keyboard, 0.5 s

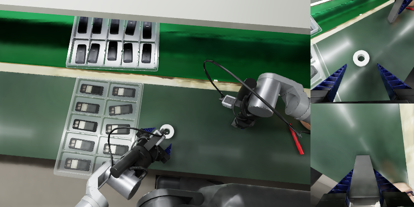R 376 809 147, 11 99 -8, 57 0 82, 51. L 29 815 77, 53 66 53, 71 0 -70, 94. Camera 876, 0 96 27, 100 0 0

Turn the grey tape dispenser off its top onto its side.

R> d1 f2 s1 x41 L> a1 f1 s1 x1
